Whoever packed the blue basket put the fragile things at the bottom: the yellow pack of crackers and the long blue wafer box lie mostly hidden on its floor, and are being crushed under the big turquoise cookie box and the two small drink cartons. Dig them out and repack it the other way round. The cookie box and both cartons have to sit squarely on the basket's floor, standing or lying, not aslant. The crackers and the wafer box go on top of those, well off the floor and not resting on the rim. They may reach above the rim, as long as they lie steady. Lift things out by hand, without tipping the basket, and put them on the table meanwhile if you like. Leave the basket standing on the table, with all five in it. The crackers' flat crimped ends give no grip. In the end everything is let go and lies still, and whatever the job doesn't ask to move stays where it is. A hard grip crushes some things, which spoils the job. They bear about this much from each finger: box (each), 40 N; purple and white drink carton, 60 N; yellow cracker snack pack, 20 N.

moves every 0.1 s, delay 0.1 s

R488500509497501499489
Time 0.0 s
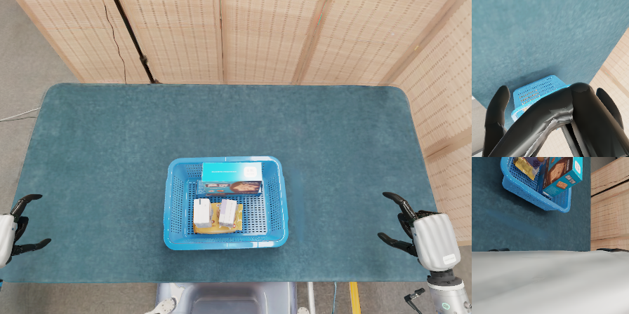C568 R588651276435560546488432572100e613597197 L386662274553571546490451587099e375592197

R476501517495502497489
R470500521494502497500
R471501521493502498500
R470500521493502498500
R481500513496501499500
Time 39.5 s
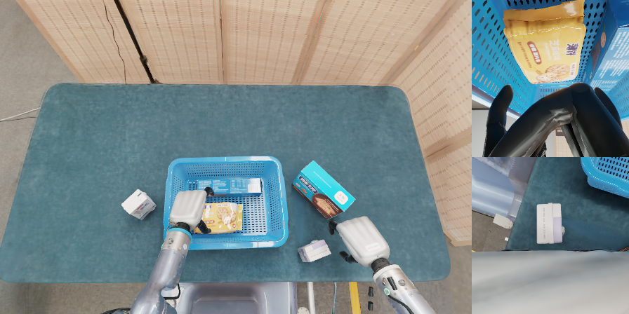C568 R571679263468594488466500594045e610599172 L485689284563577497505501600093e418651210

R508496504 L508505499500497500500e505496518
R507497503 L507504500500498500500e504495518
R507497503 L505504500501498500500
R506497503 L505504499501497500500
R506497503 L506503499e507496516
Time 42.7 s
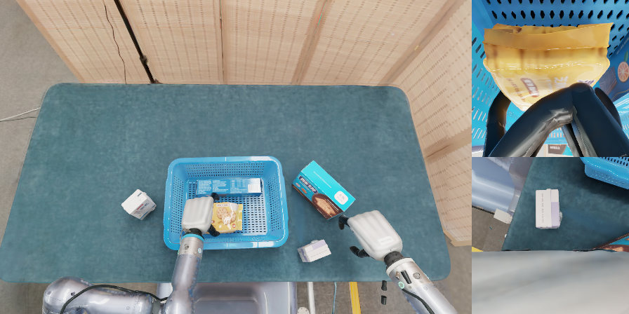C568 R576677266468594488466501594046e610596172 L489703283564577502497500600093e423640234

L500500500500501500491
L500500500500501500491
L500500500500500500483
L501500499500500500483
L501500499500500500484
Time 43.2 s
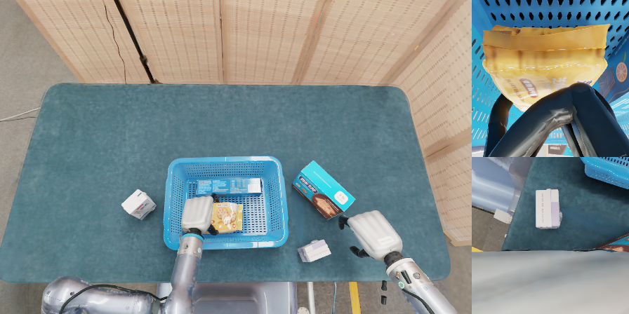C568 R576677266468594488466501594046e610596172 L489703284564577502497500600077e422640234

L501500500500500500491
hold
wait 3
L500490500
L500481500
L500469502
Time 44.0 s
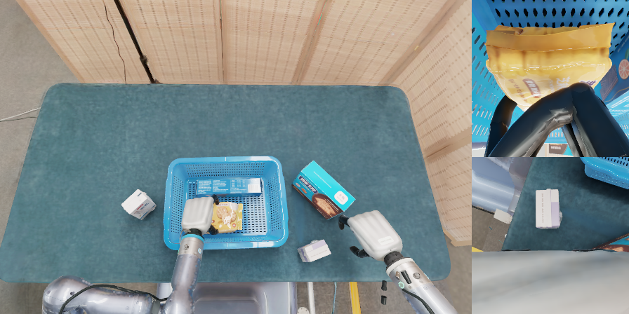C568 R576677266468594488466501594046e610596172 L489701283563577501498500600068e423640235

L499463502e499482518
L500476502e500486515
L500492501
hold
hold
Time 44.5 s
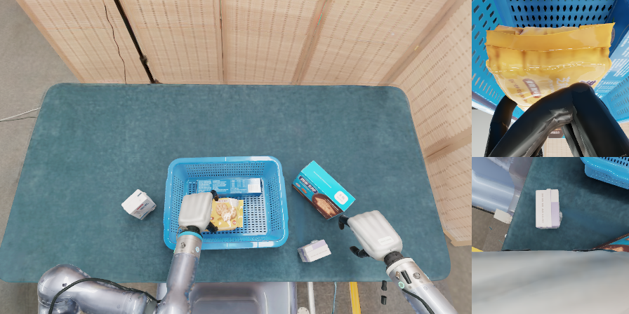C568 R576677266468594488466501594046e610596172 L489691283564577502497500600068e422635239

hold
L496486503501502499500
L492473507501504498500
L482462513501505497500
L475457515501505496500
L468468514502504496500
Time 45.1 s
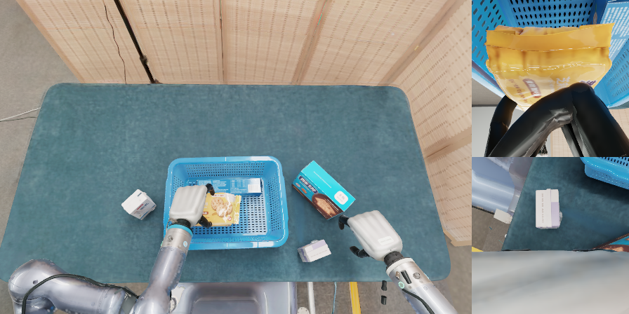C568 R576677266468594488466501594046e610596172 L485679286566575498504499600068e413627241

L466482510502504497500
L466490507501504498500e456465480
L465494502501503498500e460469474
L463498498501503498500
L462502495501503498500
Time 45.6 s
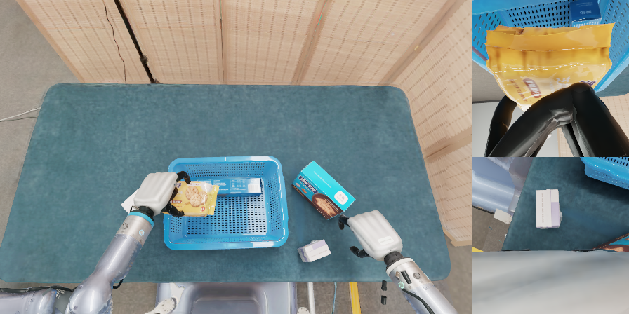C568 R576677266468594488466501594046e610596172 L468671290570571496510496599068e391611231

L463501491
L463502487501500500500
L466501485
L480501491
L480501489
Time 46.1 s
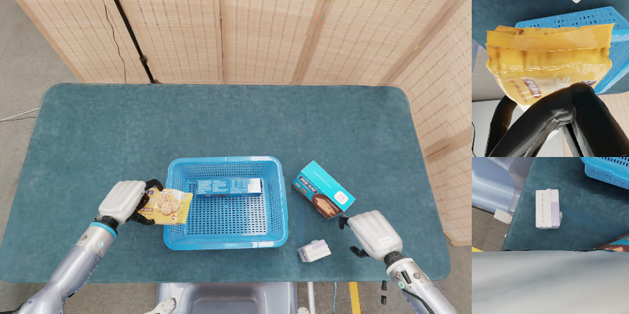C568 R576677266468594488466501594046e610596172 L451671285572570496511494599068e379603211

L475500483501500500500
L466502480
L481501488e497491477
L481504486501498502500e499493479
L477505480500498502500
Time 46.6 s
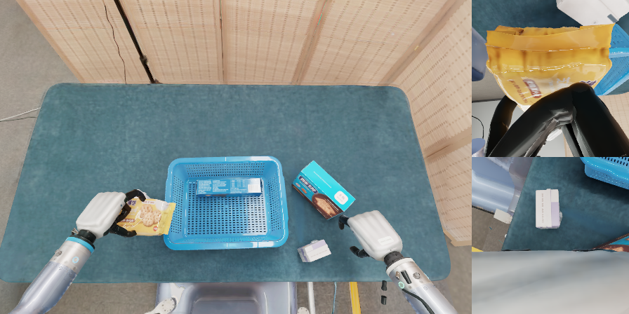C568 R576677266468594488466501594046e610596172 L440671278572569497511493599068e376599196

L471508474499497503500
L482504485500498503500
L484510486499498502500
L481515481499497502500
L476520476498496503500
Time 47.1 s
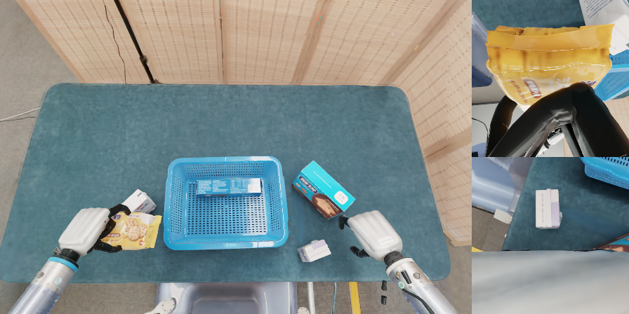C568 R576677266468594488466501594046e610596172 L431675269570571499507494600068e377598183

L481524479498496503500
L484529482498496504500
L487531482498496503500
L490531486498496503500
L492529490498496503500
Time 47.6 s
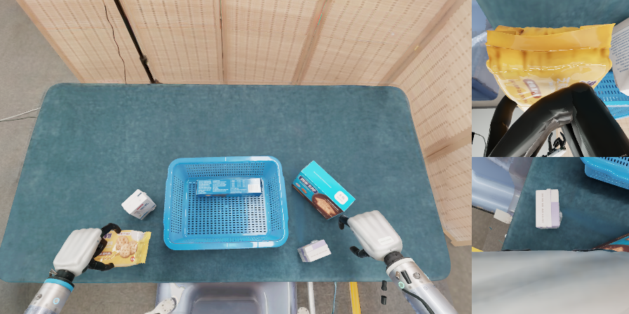C568 R576677266468594488466501594046e610596172 L422688259566575502500498600068e381604171

L495524492498497501500
L496518494499498501500
L498515497
L499513499
L499512499
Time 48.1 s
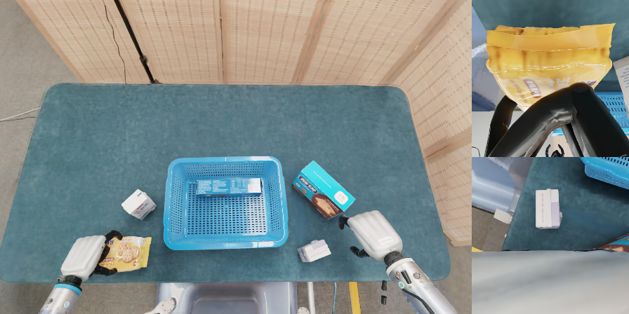C568 R576677266468594488466501594046e610596172 L421698256564576502497500600068e384611169

L500510500
L500507500
L500506500
L500507500
L500508500
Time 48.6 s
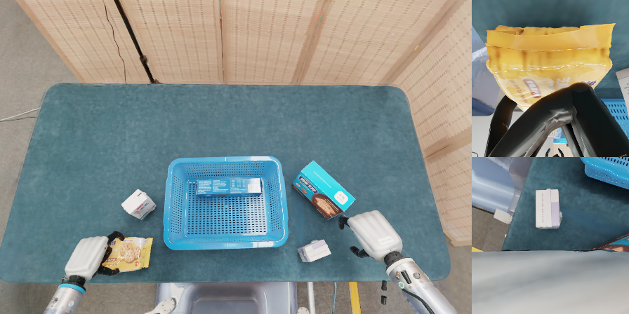C568 R576677266468594488466501594046e610596172 L421703256564576502497500600068e385614170

L500506500
L500503500500500500534
L500501500500500500534
L499501500500500501515
hold
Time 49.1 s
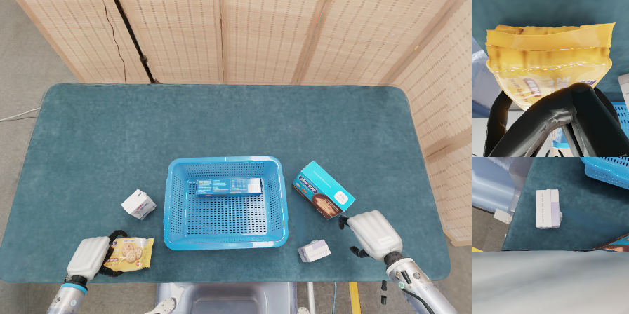C568 R576677266468594488466501594046e610596172 L421704256564577502497500600089e385616170

hold
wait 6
L500491500
L500482500
L501472501
L500467500
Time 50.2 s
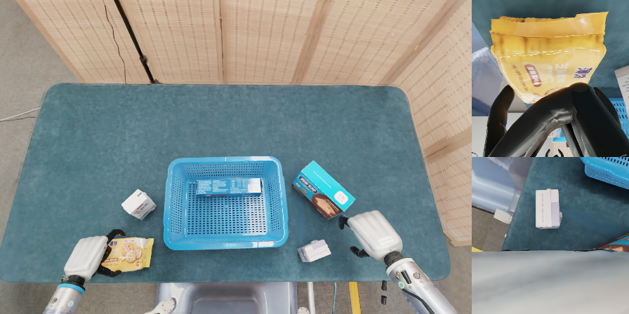C568 R576677266468594488466501594046e610596172 L420700256563577502497500600090e384613170

L515466507502502498491
L529469515504504498491
L534476521504504497483
L530484523503503497483
L528488524503503498491
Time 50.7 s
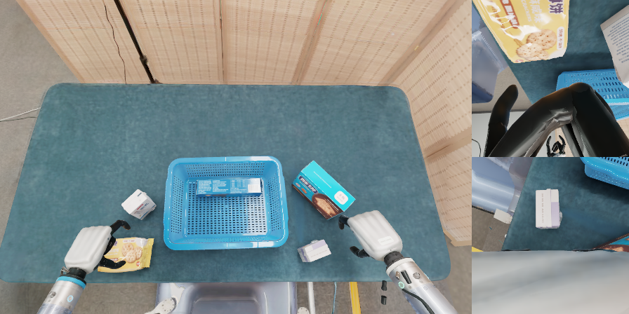C568 R576677266468594488466501594046e610596172 L429686263564576503501495600074e381609175

L529489525502502498500
L528491525501502498500
L528492525502502498500
L528492525
L530492524501501500500e508514548
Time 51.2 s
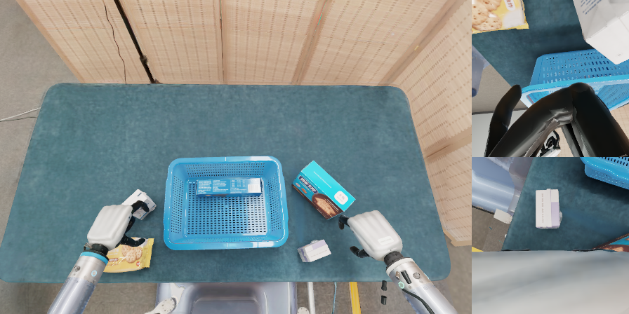C568 R576677266468594488466501594046e610596172 L442682275565576504504492600069e380616193

L531491524e511513549
L532494521501500501500
L533497520501499502500
L533498519500499502500
L533500519500499502500
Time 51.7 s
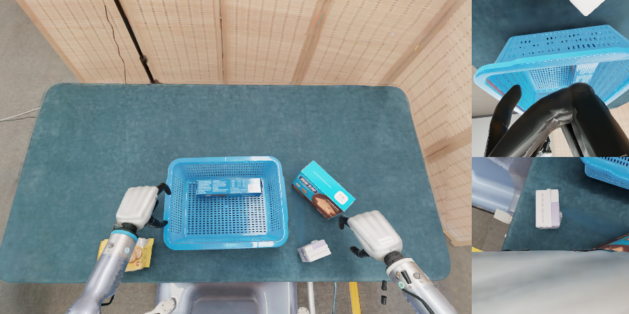C568 R576677266468594488466501594046e610596172 L457680287563578505504491599069e389625214

L534503518500499502500
L534505517500499502500
L534506516500498503500
L533508515500498503500
L534508515500499502500
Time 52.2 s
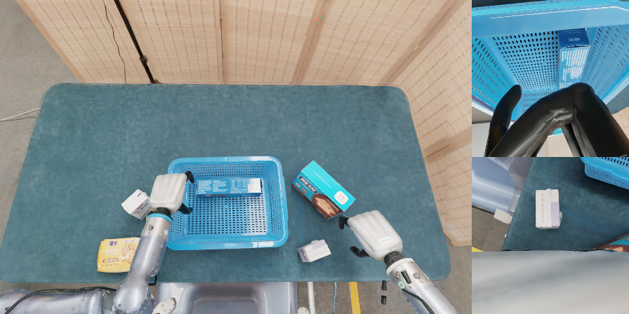C568 R576677266468594488466501594046e610596172 L473682296559581506501491600069e406634230

L533509515501498503500e540501525
L534510514501498503500e543497526
L531510512500499504500
L520506508
L515506506500499502500
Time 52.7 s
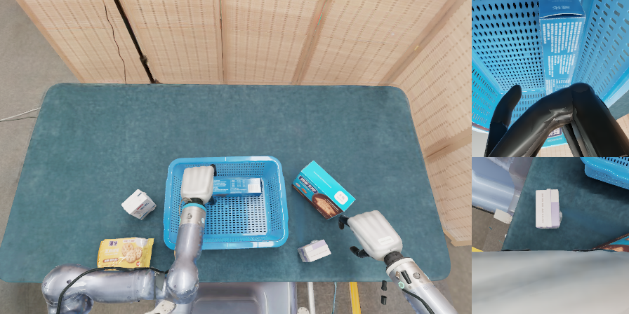C568 R576677266468594488466501594047e610596172 L488688302554584508498491600069e426635240

L514508507e522491513
L516508505500500502500e521488515
L511505506501500503500
L509504504
L509504502500500501500
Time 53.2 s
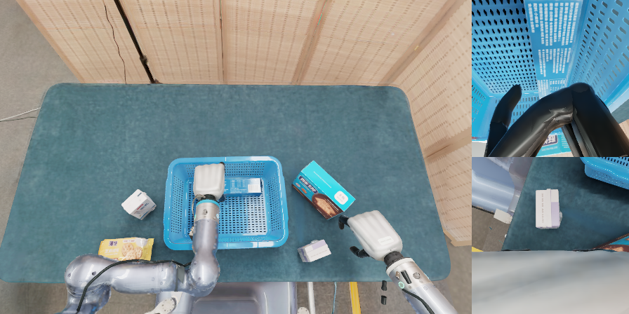C568 R576677266468594488466501594047e610596172 L494691305551585510496491600069e435633244

L508503503e514488510
L509503502e514486511
L505502504501500503500
L506502503
L505501501
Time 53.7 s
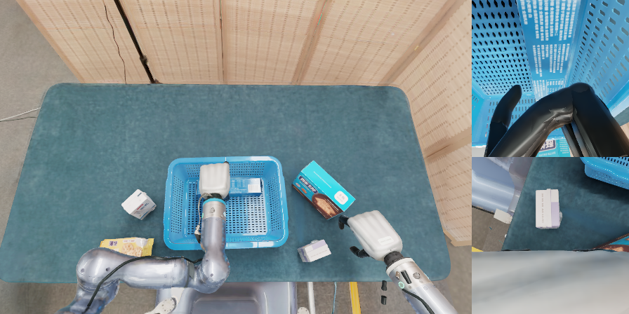C568 R576677266468594488466501594047e610596172 L497693307549586510496491599069e441630247

L503500501e503495504
L502499500e502495504
L501498501
hold
hold
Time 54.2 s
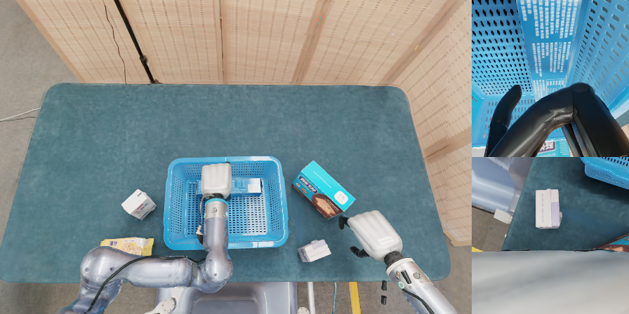C568 R576677266468594488466501594047e610596172 L498694307549586510496491600069e443629247

hold
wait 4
L500503500
L500506500
L499506500
L499507499e505494504
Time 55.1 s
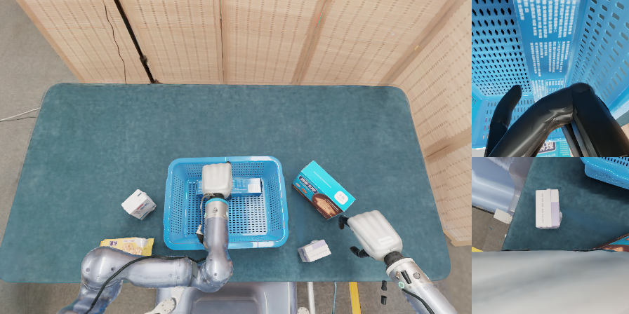C568 R576677266468594488466501594047e610596172 L498695307550586510496491599069e443629247

L499508500e506492505
L498508501
L499508501
L500508499
L500507499
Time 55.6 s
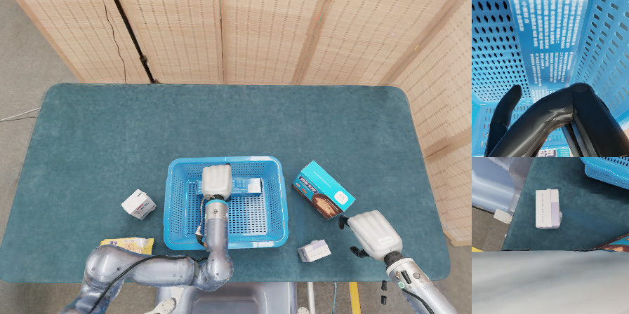C568 R576677266468594488466501594047e610596172 L498698307549586510496491599069e445628248

L499508500e507495503
L499508500e508493503
L499507501
L499508501
L500509500
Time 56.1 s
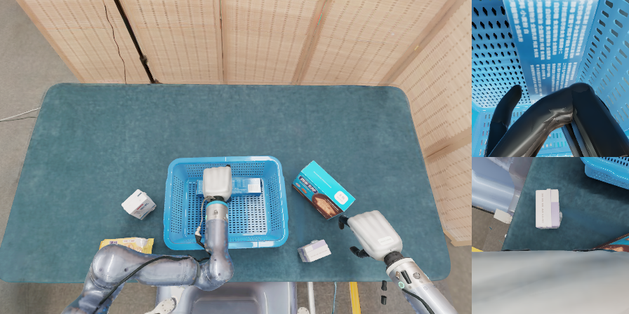C568 R576677266468594488466501594047e610596172 L498702307550586510496491599069e447627248

L500508500
L499504500e505496502
L499502500e504495503
hold
hold
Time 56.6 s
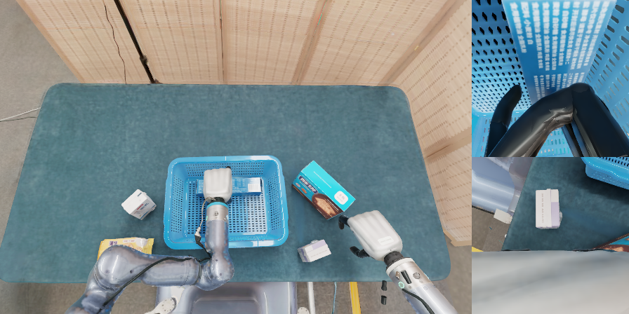C568 R576677266468594488466501594047e610596172 L498704307550586510496491600069e449627248

hold
L499500500500499500463
L499500500500500500463
L500500500500500500488
L500500500500500500493
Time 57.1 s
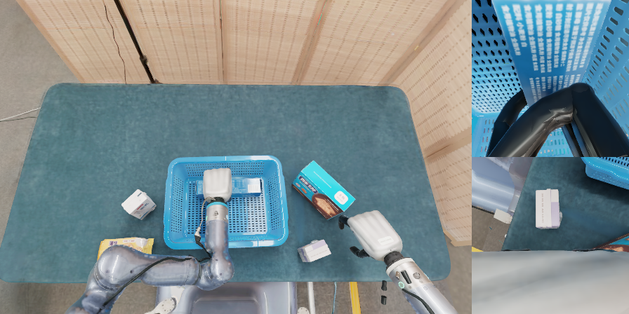C568 R576677266468594488466501594047e610596172 L498704307549586510496491599041e449626248

L500500500500500500493
L500500500500500500493
L500491500
L500482500
L499470501
L500463501
L501475502e498481510
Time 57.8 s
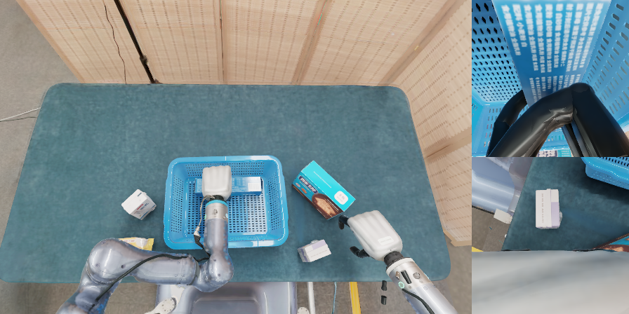C568 R576677266468594488466501594047e610596172 L498696306549587510496491600041e447623251

L500491501e502490504
hold
hold
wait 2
L496488503
L491476506
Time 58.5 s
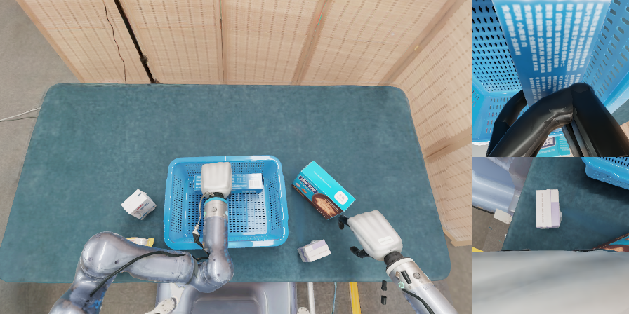C568 R576677266468594488466501594047e610596172 L498691307549586510496491600041e446618253

L484470511
L480471513
L480473513
L480478517
L478484521
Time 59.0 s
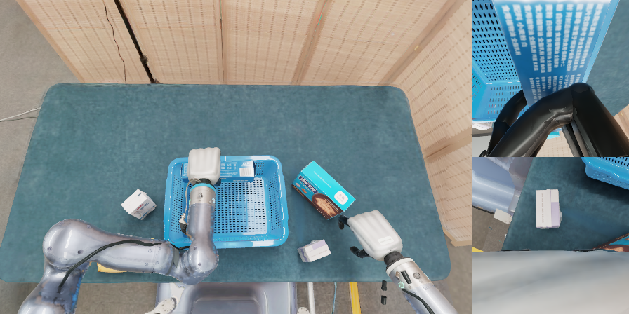C568 R576677266468594488466501594047e610596172 L490677313549587510496491599041e437608257

L477486522
L477492523499501499490
L477497526
L475499528
R500496506500503500538 L476503527
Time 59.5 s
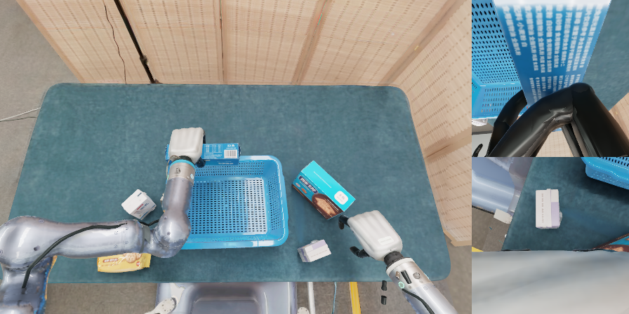C568 R576677266468594488466501594047e610595173 L478672325550586509497491600041e426601257

R500492511500506501538 L475507526
R499490513500507501521 L474508525
R500492517499510500506 L476513523
R500493521499512500500 L477519521
R501492522499512501500 L478523518
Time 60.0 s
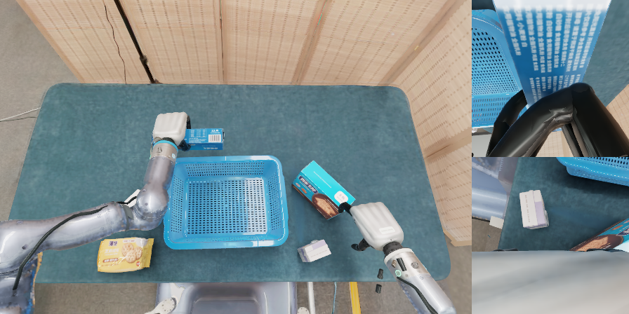C568 R576673272465593492479501598082e612592182 L467676337550586509497491600041e420602255

R501495520499512501500 L480526512
R500498521499513501500 L481530509
R499499520499512501500 L482532506
R497500519500513501500 L485533501
R496500519500515501500 L488536496
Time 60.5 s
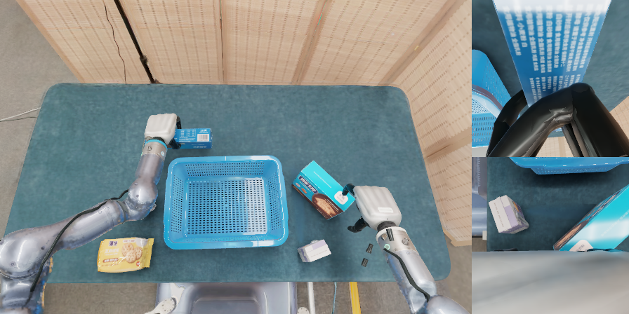C568 R577671283463593499502502600082e612592199 L457689343550586509497491600041e420612253

R495501514499511501500e494508534 L492529494500500501490
R494500514500513500500e489511539 L495524496
R495501516500517499500 L498523499
R491501517500518499500 L498522499
R491501516500519499500 L499517499
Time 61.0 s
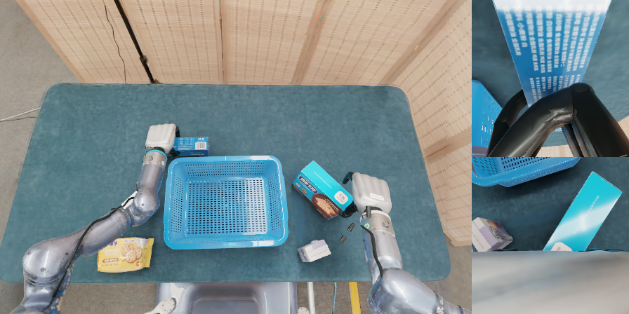C568 R575672292463593509529502596082e607599219 L455703342550586510496491599041e423621250

R490501516500519499500 L499509499500500501522
R490502515500518499500 L501503499500500500522
R490502514500518499500 L501489500500500500510
R490503512500517499500 L500479500500500500505
R492502507500510500500 L498483501
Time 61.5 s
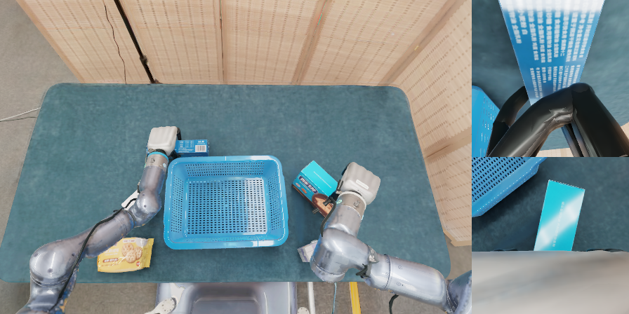C568 R571673299471593521560501580082e591609239 L455703342549587509497491600051e424622249

R495502503500506500500 L498487500
R499501502500507499500 L499488499
R497501502499506500500 L498486500
R497501502500504500500 L499489500
R499501502500504500500 L500491500
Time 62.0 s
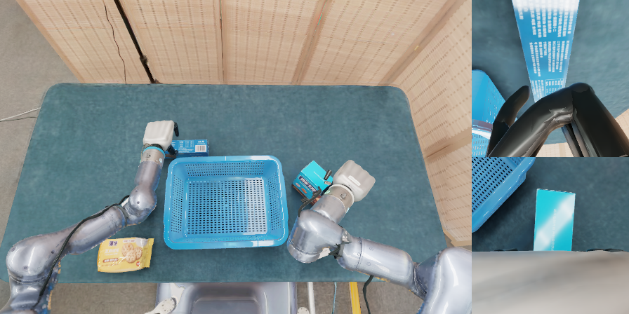C568 R570673301474593525570501572082e582612244 L454695342549586510497491599052e420616251

R499501502500503500500e493495506 L501492500
R499500501500503500500e493493506 L501492500
R499500501500503499500 L501493500
R500500502500503499500 L500493500
L500495500
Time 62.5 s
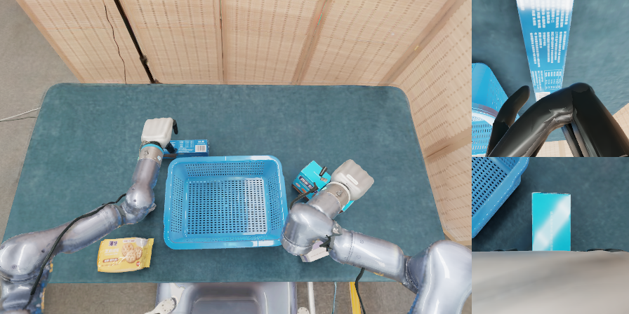C568 R569674302476593527574500567082e579611247 L454692342549586510496491600052e418613252

L500498500
hold
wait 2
R500503500
R501506501500499500500
R501506501
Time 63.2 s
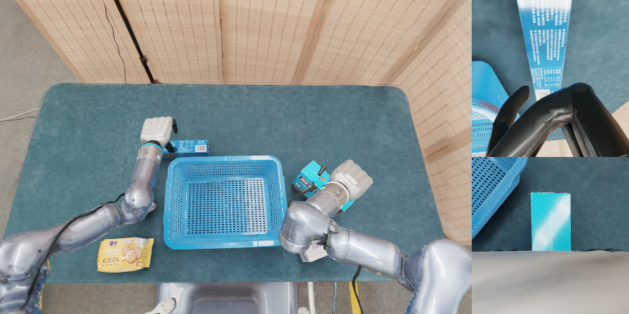C568 R569675302476594526574500567082e578611247 L454691342549586510496491599052e418613252

R501506501
R500507501
R501507500
R501507500
R501508500
